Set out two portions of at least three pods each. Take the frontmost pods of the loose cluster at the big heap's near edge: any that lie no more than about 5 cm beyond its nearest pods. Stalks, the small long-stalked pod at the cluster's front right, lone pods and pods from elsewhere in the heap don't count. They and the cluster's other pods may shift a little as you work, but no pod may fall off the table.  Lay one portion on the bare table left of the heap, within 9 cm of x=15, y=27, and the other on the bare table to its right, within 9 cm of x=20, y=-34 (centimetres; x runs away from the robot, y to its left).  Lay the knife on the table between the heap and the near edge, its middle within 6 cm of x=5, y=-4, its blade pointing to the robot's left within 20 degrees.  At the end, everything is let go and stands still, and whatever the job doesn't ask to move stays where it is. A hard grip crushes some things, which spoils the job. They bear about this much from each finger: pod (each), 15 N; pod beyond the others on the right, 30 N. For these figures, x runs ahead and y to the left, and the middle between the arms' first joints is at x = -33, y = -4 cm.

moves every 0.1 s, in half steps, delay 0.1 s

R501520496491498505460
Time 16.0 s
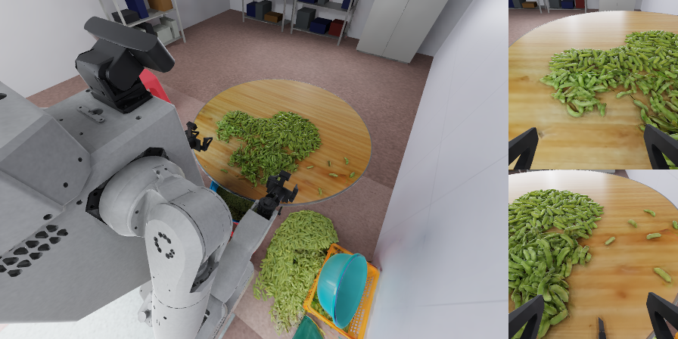C554 R534689378549535580585502448089e446680245 L431685446549531581585500448089e352681307

R501540494482498509460
R501548492480496511471 L498504500
R503548492480496511492
R503550492480496511500
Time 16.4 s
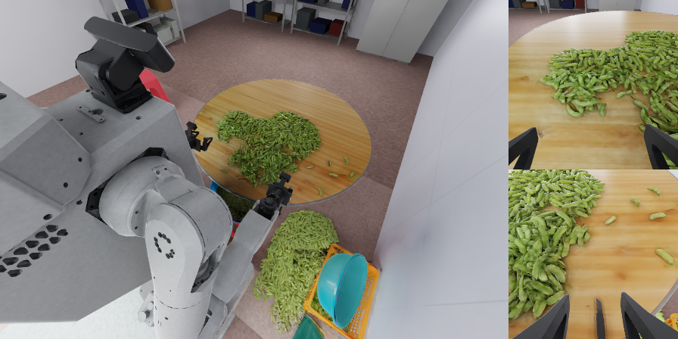C554 R533698375544550575586500449045e448680245 L431685446549531581585500448089e352681307

R503546494482498511500
R504530499491498506500
R504524501493498505500e522504502
R502526498491498506500
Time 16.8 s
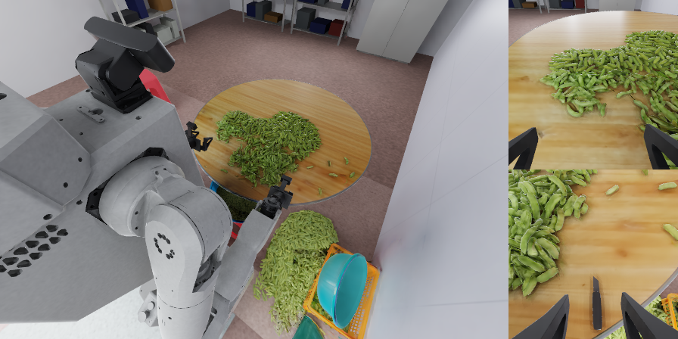C554 R533705373541558570587500450045e451681245 L431685446549531581585500448089e352681307

R504526499489498506500
R502518502493498505500
R499510504
R499510504497498506500
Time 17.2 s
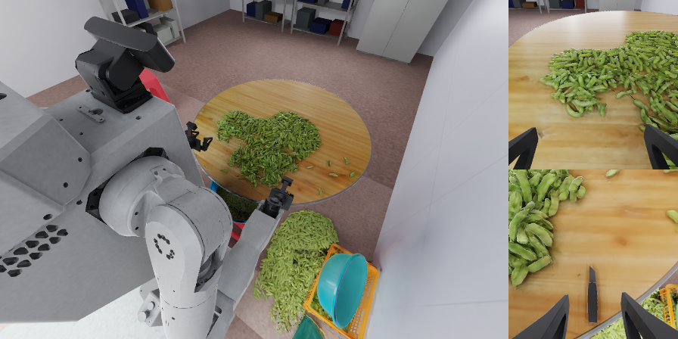C554 R534709372539564566587499451045e455682245 L431685446549531581585500448089e352681307

R500514502493498507500
R502514502491498506500
R502512502493498505500
R501512504495498505500
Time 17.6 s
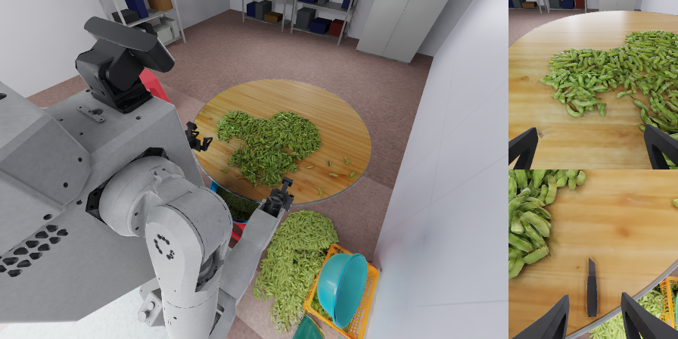C554 R534712371536570562588498452045e457682246 L431685446549531581585500448089e352681307

R499508504e518502499
R501502506e514500499
R503498505
R501498506
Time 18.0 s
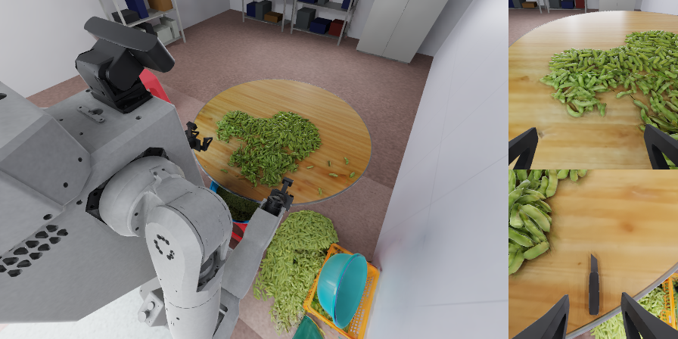C554 R534713371534571561588499453045e459682245 L431685446549531581585500448089e352681307

R501500506
R501500504
R501500504
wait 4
R501504504500500500482
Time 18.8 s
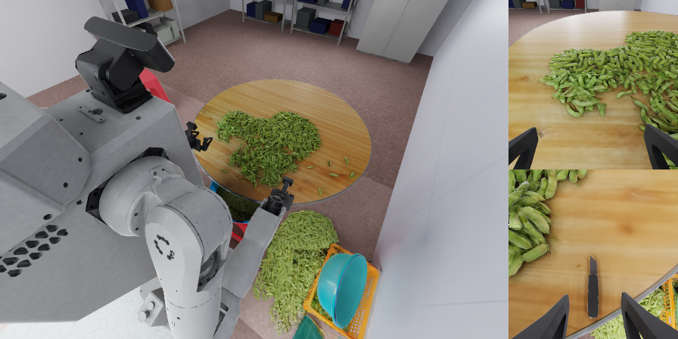C554 R534714372534571562588499453045e459683246 L431685446549531581585500448089e352681307

R503508507500500500482
R503508507500500498491
R503508509
R503510509
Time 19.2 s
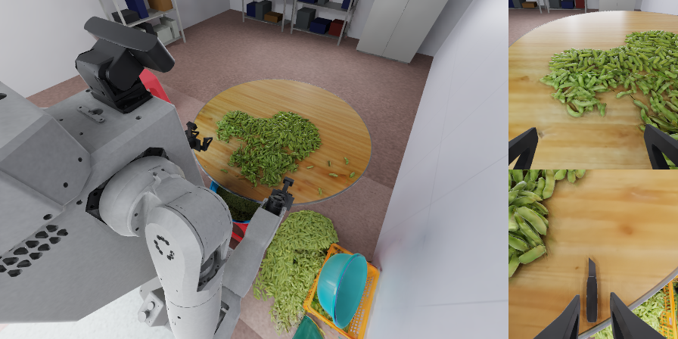C554 R535715373534571562588499452026e460683247 L431685446549531581585500448089e352681307

R503508509
R503508507
R503510507e517500497
R503508507e519500495
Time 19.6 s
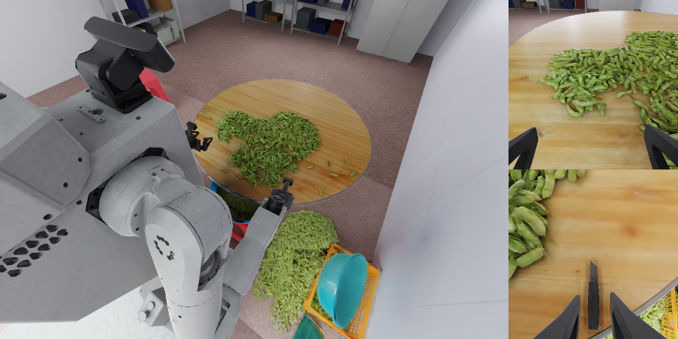C554 R535717374534571562588499452026e460683248 L431685446549531581585500448089e352681307

R501508504
R508510503
R504510503
R504512503
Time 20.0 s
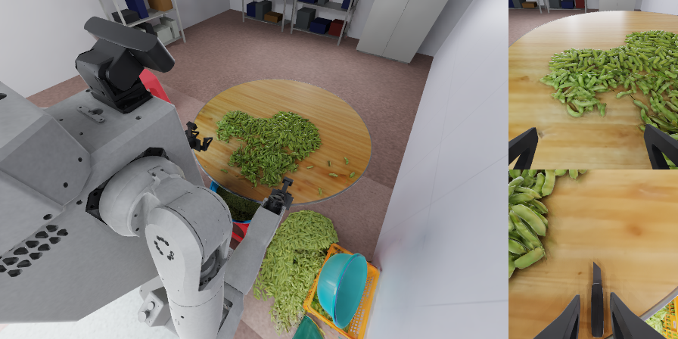C554 R535719375534571562588500452026e462683248 L431685446549531581585500448089e352681307

R502512502
R502510500e516498493
R500512500e518498491
R502512498
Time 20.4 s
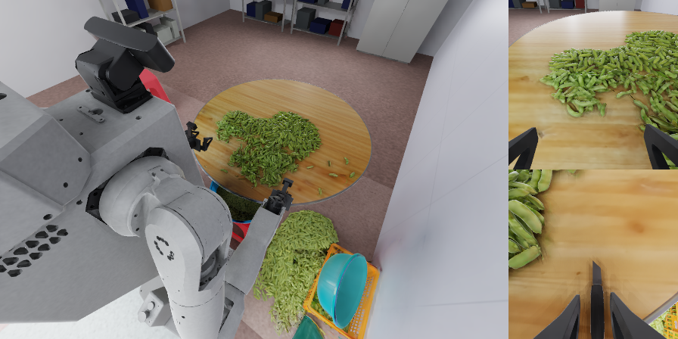C554 R535721376534571562588500452026e463683248 L431685446549531581585500448089e352681307

R502512498
R502510500
R500512500
R500500500
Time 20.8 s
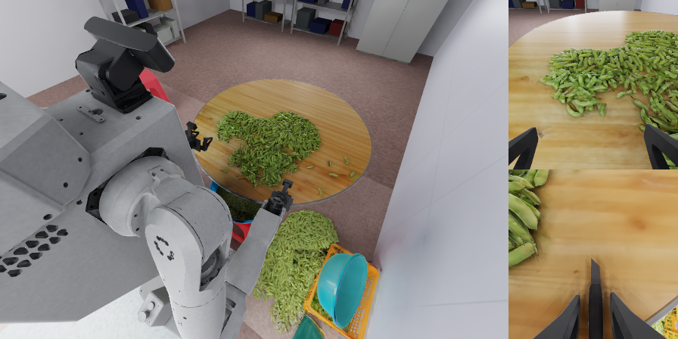C554 R536723376534570562588499452026e465683247 L431685446549531581585500448089e352681307

R500500500
hold
hold
R500502500500500500482
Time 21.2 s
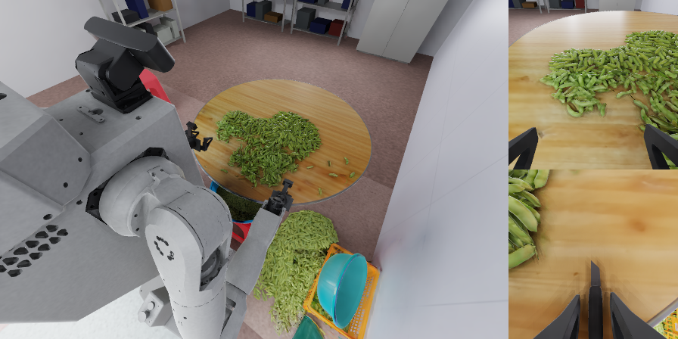C554 R536723376534570562588499452026e465683247 L431685446549531581585500448089e352681307

R500502500500500500482
R500500500500500500493
hold
hold
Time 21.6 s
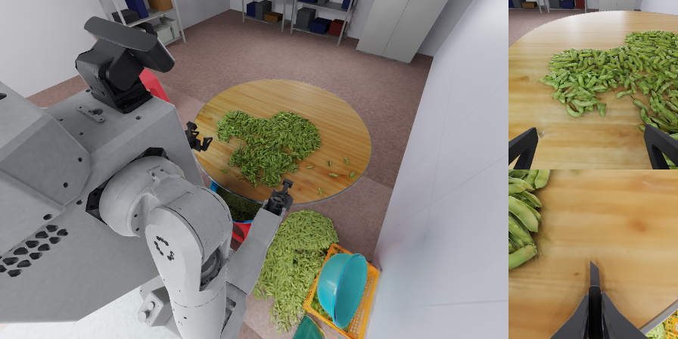C554 R536723376534570562588500452011e465683247 L431685446549531581585500448089e352681307

hold
R500492498
R500480498
R498450500
R500420502
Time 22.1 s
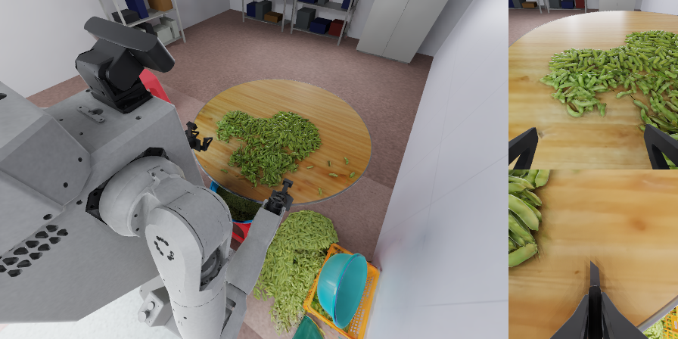C554 R535721375534572561588499452011e465683247 L431685446549531581585500448089e352681307

R502440502
R501476504e511498496
Re509498494
hold
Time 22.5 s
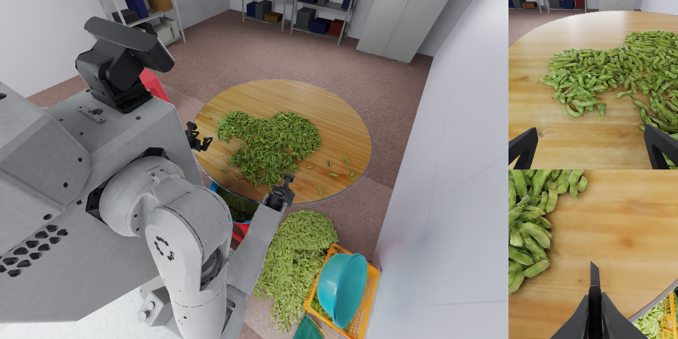C554 R535712376534571562588499452011e465683247 L431685446549531581585500448089e352681307

hold
hold
hold
R479498504500484500500 L502504500500512510460
R456498508500470500500 L504510501500526520460
